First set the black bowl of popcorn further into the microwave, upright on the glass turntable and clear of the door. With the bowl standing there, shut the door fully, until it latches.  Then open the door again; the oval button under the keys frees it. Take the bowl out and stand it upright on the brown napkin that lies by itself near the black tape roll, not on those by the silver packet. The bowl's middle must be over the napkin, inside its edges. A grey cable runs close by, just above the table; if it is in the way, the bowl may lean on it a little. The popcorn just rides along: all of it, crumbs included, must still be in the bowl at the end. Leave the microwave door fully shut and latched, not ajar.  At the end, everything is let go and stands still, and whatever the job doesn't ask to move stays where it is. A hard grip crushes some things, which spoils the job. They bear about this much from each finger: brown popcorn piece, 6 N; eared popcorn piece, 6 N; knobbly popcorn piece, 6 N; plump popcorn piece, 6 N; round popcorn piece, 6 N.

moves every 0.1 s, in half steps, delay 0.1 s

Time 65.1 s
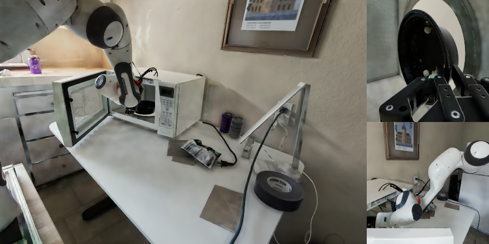C522 R435595520530558576480582446029e431488386

R498488507501496502510
R498486507
R498488504
R498492501
R499496498
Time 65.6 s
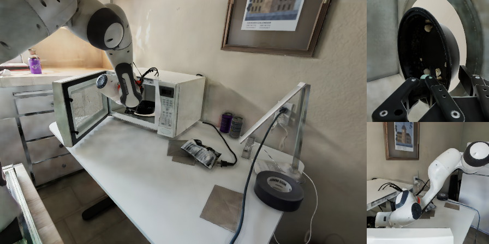C522 R435594521528558577480582446040e432488386

hold
hold
hold
hold
hold
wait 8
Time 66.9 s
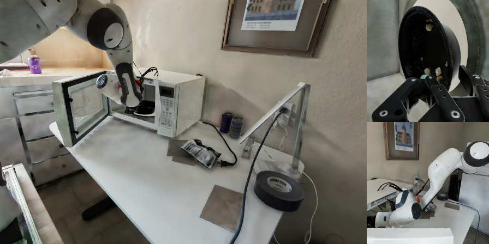C522 R435594521528557577481582446040e432488386

hold
hold
hold
hold
hold
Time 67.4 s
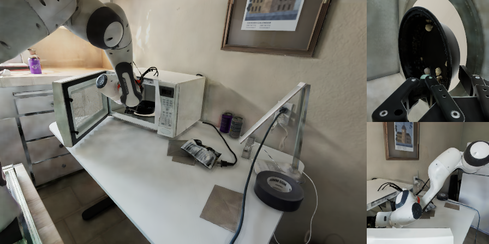C522 R435594521528558577480582446040e431487386

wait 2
R493484480
R485468458
R473436425496502501500
R467410402490504503500
R462390396478508505460
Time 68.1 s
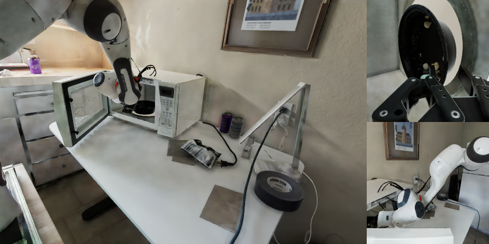C522 R431589515527559576480581445040e429480383

R467406415478508505460
R468410422473508505463
R474432441474506504474
R468436443471504506484
R469444451473502505494
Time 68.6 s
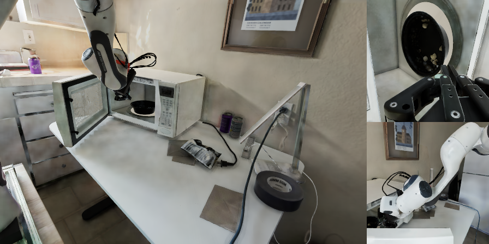C522 R426573503528570565471571436000e421462372

R464434449471502506500
R467442452474500506500
R456430451469498510500
R461446454472496508500
R453432448468496512500
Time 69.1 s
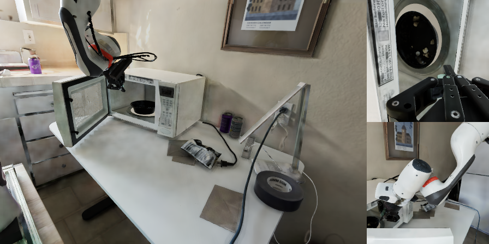C522 R419560496525581553464558427000e414453363

R461450457475494511500
R442444463474486519500
R423440468475478529500
R406436475474472538500
R396430483477468541500
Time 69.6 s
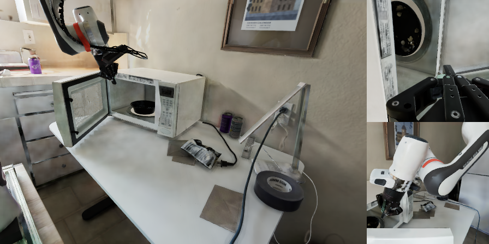C522 R408550489510591540460541418000e411448355

R393426491479464544500
R391420501482464547500
R396420507485466547500e537514510
R398422513486466549500e547522521
R409430517491470545500
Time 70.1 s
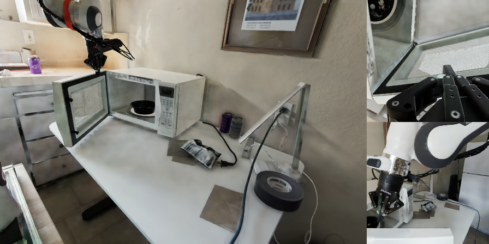C522 R390540484485595527466521408000e411447352

R403444519494474539500
R398456521497478534500
R389464521497480531500
R406466519499482527500
R409482520501486523500
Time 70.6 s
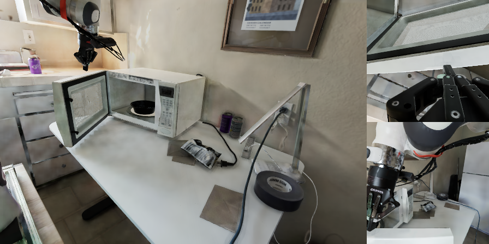C522 R374537484471594520473512404000e413449356

R412498523501492520500
R404512523501494517500
R425506527504496515500
R456528529505496512500
R485548529506496510500
